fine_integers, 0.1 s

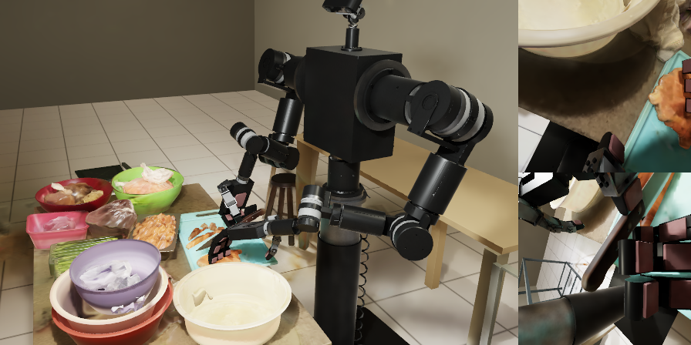R 379 -165 104, 73 42 -54, -56 -10 -83, 0, tips -18 94 159, -26 127 155, -16 94 83, -13 113 60. L 413 23 66, -52 -60 -61, -84 24 48, 117, tips -35 -91 164, 58 -215 209, 53 -241 183, 46 -262 153. Base. Camera 1067 1355 926, -42 -84 -34, -89 45 0
37902,-16509,10437,-17758,12694,-4902,0,-1848,9363,15936,-2567,12694,15518,-1563,9384,8294,-1265,11336,5971,41294,2328,6629,15233,-16220,1120,11728,-3451,-9116,16350,5772,-21480,20857,5326,-24101,18309,4637,-26156,15350,0,0,0

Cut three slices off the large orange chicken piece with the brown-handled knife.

37825,-15928,10114,-17758,12694,-4902,0,-1897,9363,15909,-2586,12704,15527,-1535,9360,8271,-1242,11323,5959,41298,2302,6643,15213,-16214,1131,11739,-3426,-9113,16387,5774,-21487,20864,5322,-24114,18320,4702,-26179,15356,-6,-5,-5
